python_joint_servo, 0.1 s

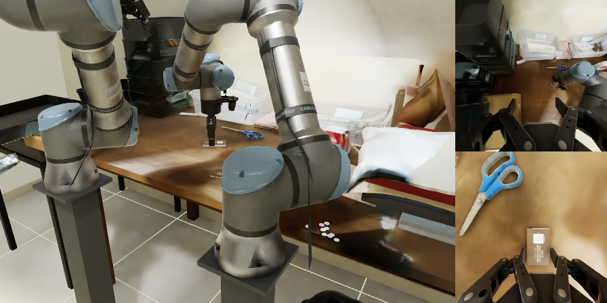R joints -36 -125 -93 -52 90 109, 492 141 14, 0 0 -100, -83 -56 0, 60. L joints -45 -54 -111 -85 70 42, 378 360 419, 47 -1 -88, -3 -100 0, 88. Camera -543 -601 520, 77 50 -40, 54 -84 0
right.servo_j([-0.631, -2.179, -1.629, -0.905, 1.570, 1.910])
right.gripper.move(0.060)
left.servo_j([-0.792, -0.943, -1.933, -1.489, 1.226, 0.734])
left.gripper.move(0.088)

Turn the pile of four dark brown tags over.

right.servo_j([-0.630, -2.183, -1.632, -0.900, 1.570, 1.911])
